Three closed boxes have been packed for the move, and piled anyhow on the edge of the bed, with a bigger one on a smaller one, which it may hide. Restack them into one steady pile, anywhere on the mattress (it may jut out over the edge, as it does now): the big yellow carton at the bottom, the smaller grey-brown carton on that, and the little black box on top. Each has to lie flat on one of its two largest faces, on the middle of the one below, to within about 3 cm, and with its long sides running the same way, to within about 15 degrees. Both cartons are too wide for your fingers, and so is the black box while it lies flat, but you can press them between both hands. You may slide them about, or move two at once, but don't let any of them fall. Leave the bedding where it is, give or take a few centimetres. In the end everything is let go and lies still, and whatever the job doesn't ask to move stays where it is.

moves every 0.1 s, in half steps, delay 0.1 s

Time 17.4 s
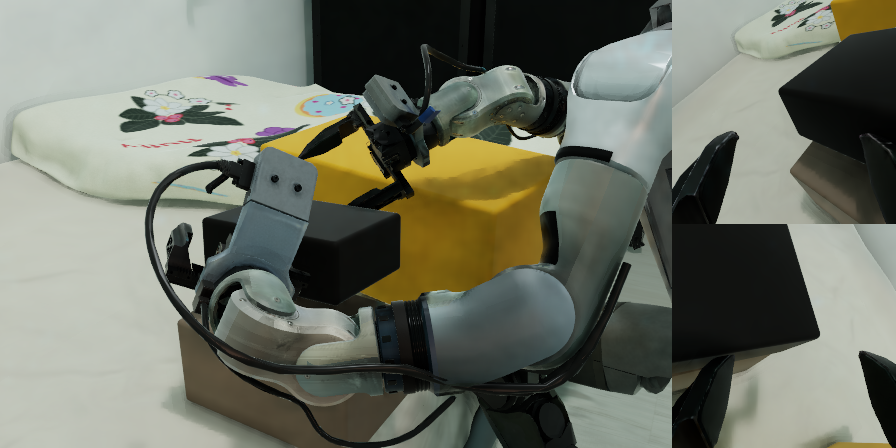C525 R493575432413541473453446569078e573563465 L474574398473510596587544520077e531568357

R492514433511482504500 L506552480493484503500
R495504443507484505500 L509546491492490502500
R494498447505484506500 L511544495492494502500
R498494454501486506500 L512536497491500500500
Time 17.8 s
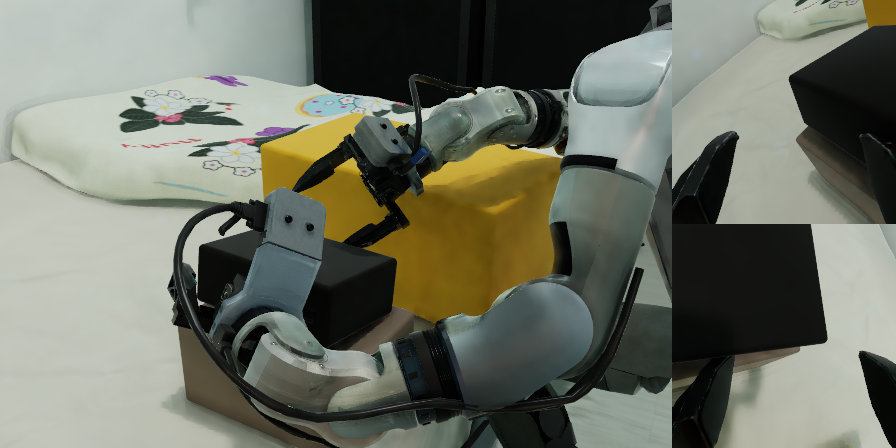C525 R492582428415546474449442564078e570564462 L473580394461509591583547531077e534570357

R502500463499488503500 L515532499492504497500
R503502474498492501500 L515524499494504496500
R503506483499494498500 L514520498494504496500
R504502489501496497500 L511512495494504496500
